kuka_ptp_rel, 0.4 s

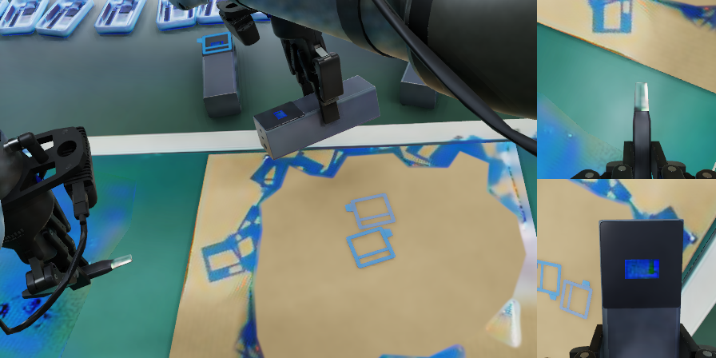R joints -50 -129 -67 -93 93 -79, 574 45 99, -28 -14 -95, 84 45 -31, 56. L joints -57 -62 -140 -68 86 101, 303 307 126, 4 -8 -100, -93 -38 0, 17. Camera -12 -16 673, 62 16 -77, 9 -99 -14

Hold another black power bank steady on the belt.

R: PTP_REL {A1 -2.48, A2 -3.22, A3 3.51, A4 11.64, A5 -5.57, A6 -37.45}
R: GRIP(16.0)
L: GRIP(0.0)
